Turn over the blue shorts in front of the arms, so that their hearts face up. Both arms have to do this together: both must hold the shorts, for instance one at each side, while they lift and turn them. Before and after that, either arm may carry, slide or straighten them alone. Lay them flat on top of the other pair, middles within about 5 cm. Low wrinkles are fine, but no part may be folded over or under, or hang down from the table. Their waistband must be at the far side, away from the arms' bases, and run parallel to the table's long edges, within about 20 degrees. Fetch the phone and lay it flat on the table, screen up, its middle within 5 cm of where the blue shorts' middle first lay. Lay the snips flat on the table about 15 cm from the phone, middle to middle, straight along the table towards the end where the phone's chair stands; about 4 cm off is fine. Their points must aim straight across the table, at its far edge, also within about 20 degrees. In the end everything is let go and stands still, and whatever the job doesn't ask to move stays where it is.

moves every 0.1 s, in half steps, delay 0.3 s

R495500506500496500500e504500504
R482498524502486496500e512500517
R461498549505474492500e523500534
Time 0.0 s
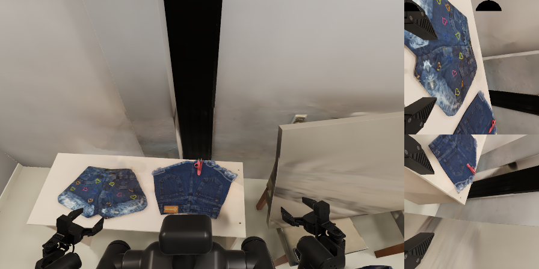C556 R596762341465559573592504540108e582773244 L373794338526557578594504466108e410777227

R442498567505462490500e534498551
R425498578505450486500e542494566
R412500580508444483500e545488574
R401506577506440480500e547482579
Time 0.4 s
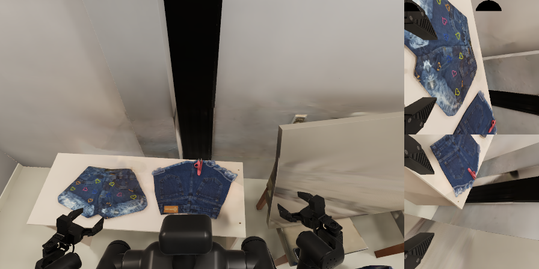C556 R590762348458560569586500552108e585772248 L373794338526557578594504466108e410777227

R398514567504438476500e547474581
R399524555503438472500e547466581
R408534542501440472500e541462574
R423542527499446472500e538458568
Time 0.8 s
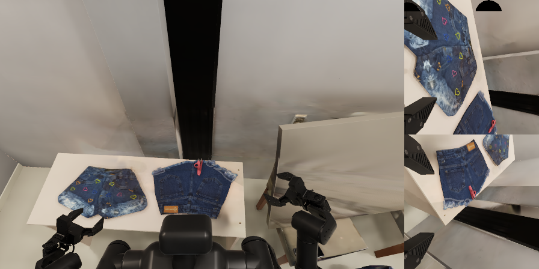C556 R572763363442564551557487581108e594769262 L373794338526557578594504466108e410777227

R442546515496452474500e533458557
R459546506496458476500e528458547
R474542502496468480500e523464536
R486534499497476484500e516472526
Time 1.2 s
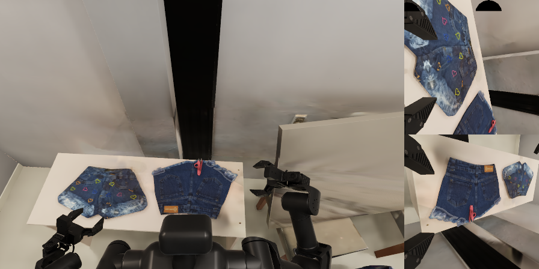C556 R556769370440574529521479596108e602763275 L373794338526557578594504466108e410777227

R494522499499486490500e509482515
R498508500e503492506
R500502502
hold
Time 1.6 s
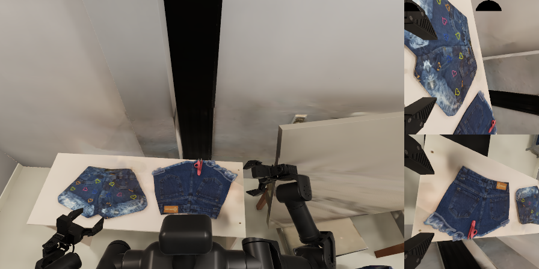C556 R550778371447584513492480598108e607755283 L373794338526557578594504466108e410777227

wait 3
R498502504e498502504
R493506511502498502500e493506509
R482514522504494502500e486514519
R471524532506490503500e477520530
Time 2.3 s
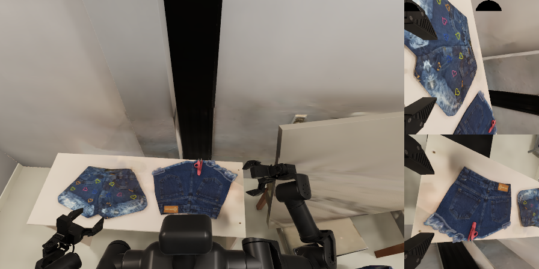C556 R550778371448584512491481598108e607755284 L373794338526557578594504466108e410777227

R456530540508484503500e470524541
R444536547508480501500e463526555
R427538552510476499500e456524564
R411540550512470497500e449518574
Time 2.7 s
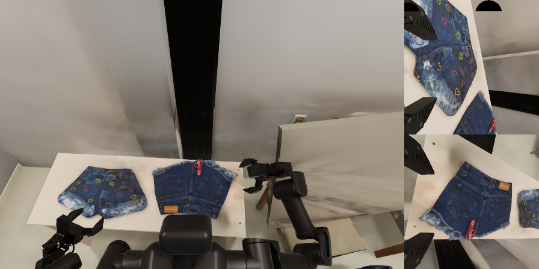C556 R546782376447584512485477596108e604758288 L373794338526557578594504466108e410777227

R399542549513464493500e444512581
R390542544515460487500e438502587
R386538540518456484500e434492590
R389536532518450478500e432482590
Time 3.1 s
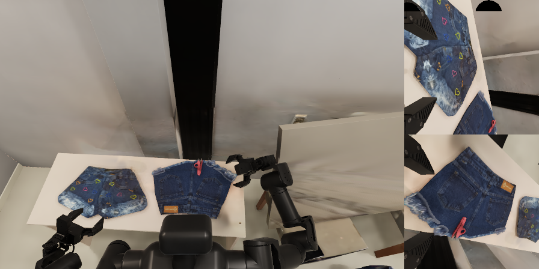C556 R534790385446584509470471591108e596762299 L373794338526557578594504466108e410777227

R397534529520450474500e430470588
R409530526521450470500e432460582
R430528522521450466500e435452576
R450522524521452464500e438448569
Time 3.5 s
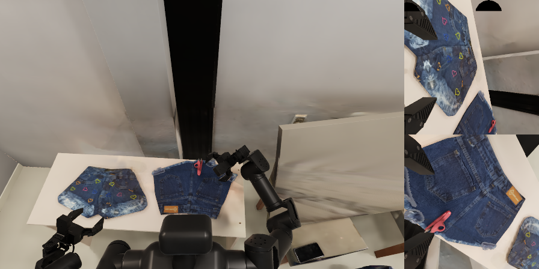C556 R510800394458590504435467569108e582760318 L373794338526557578594504466108e410777227

R469518527519458464500e443448557
R485512529519462464500e447448547
R497504528517468467500e456452538
R506500527512476473500e465458529
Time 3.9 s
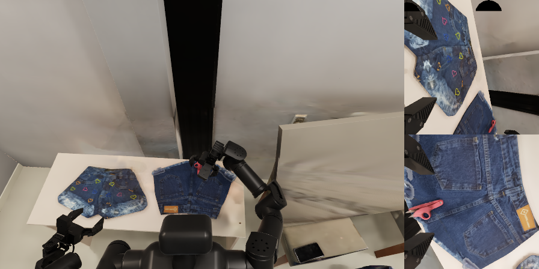C556 R497806398479598507410478537108e569751333 L373794338526557578594504466108e410777227

R508498523510482479500e474468520
R507496515507490487500e485482511
R500496504503496494500e494492503
R498500500
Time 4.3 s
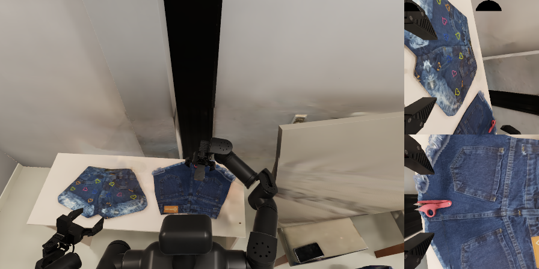C556 R498808404499599515401496515108e561742340 L373794338526557578594504466108e410777227

hold
hold
hold
hold
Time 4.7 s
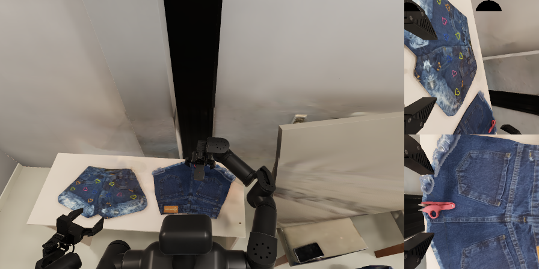C556 R498808405502598517401500512108e559740341 L373794338526557578594504466108e410777227

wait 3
R498506502500500500485
R496514504500500500485
R493522505500498500460
R493528505500498500464
R493524505500500500475e493490505
R494524503500500500470e495490506
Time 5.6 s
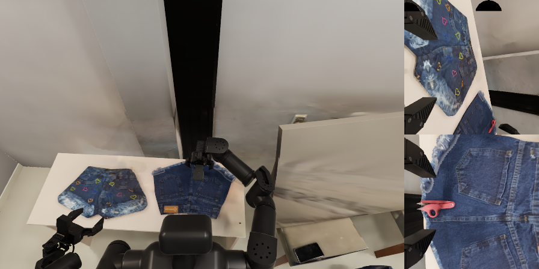C556 R497809405502598517401500512094e558740341 L373794338526557578594504466108e410777227

R499524506502500498477
R500526504500500500484
R498528502498500500491
R500532502500500500495
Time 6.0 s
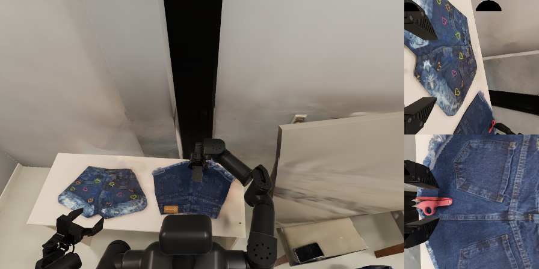C556 R496814407502598518401500511053e556739342 L373794338526557578594504466108e410777227

R500520498500500500460
R502510496498500500460
R504506498498500500470
R504508496498500500484
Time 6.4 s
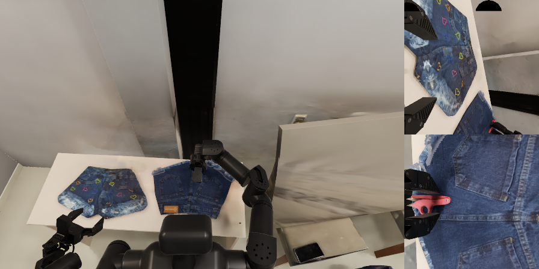C556 R495819407501598518401499510035e554740342 L373794338526557578594504466108e410777227

R504508496500500498484
R504508496500500498484
R504496496
R504482496
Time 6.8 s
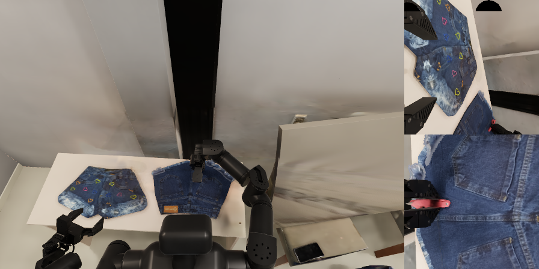C556 R495819408501598518401499510016e554740342 L373794338526557578594504466108e410777227

R502482498
R498474504
R497466506
R499460508
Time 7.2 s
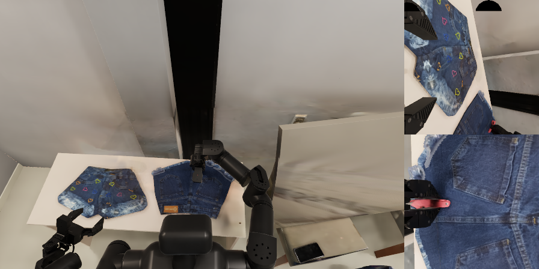C556 R496818406502599517401501510016e555740342 L373794338526557578594504466108e410777227

R499462506
R499468506
R497468506e509476507
R499464506e509472507
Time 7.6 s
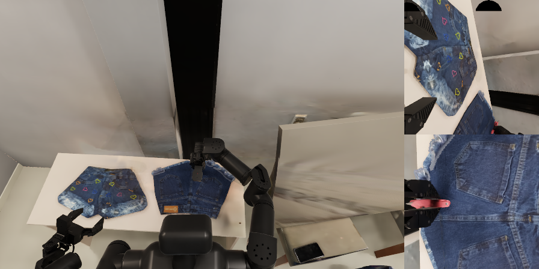C556 R496813406502599517401501510016e556738342 L373794338526557578594504466108e410777227

R501470508
R501484506
R500494502
R500494502
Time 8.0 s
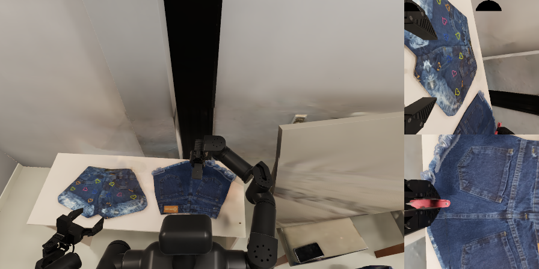C556 R495807407502599517401500510016e557735343 L373794338526557578594504466108e410777227

R500494502
R500496502
R500496502
R500496502
